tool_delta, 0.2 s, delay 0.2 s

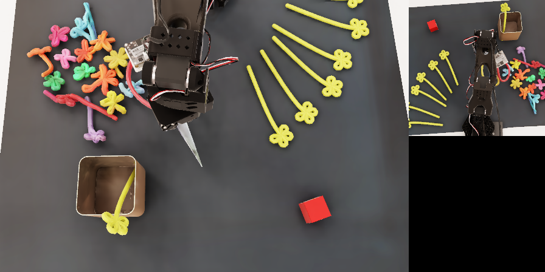R -37 500 144, 0 100 -1, 90 1 44, 16. Camera 561, 0 97 24, 100 0 0

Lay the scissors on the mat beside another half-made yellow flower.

R460540514499500508484
